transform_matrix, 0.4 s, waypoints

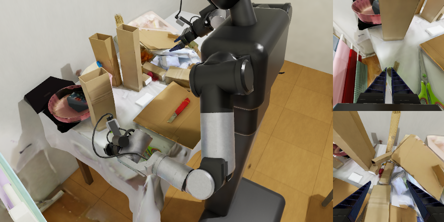R 433 -306 192, 77 25 -59, 28 -96 -4, 103. L 361 294 49, 68 -35 -64, -45 -89 0, 14. Camera -185 788 928, 37 -61 -70, -86 -52 0
right matrix: 0.580 0.276 0.767 0.433 0.131 -0.960 0.247 -0.306 0.804 -0.043 -0.593 0.192; gripper: 0.103
left matrix: 0.574 -0.453 0.682 0.361 -0.287 -0.892 -0.350 0.294 0.767 0.005 -0.642 0.049; gripper: 0.014

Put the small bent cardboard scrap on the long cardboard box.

left matrix: 0.526 -0.583 0.620 0.370 -0.376 -0.813 -0.445 0.138 0.763 0.001 -0.646 0.085; gripper: 0.000
